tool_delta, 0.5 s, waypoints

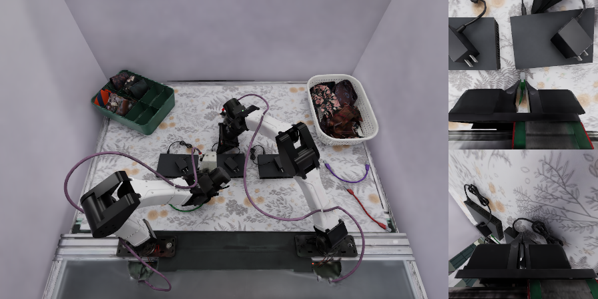R -42 934 562, -56 83 1, 82 56 12, 0. L -78 930 407, 3 74 68, 100 0 -5, 12. Camera 950, -2 85 52, 100 2 0

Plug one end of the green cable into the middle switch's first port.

R500500500500500500500 L512501500502505498488
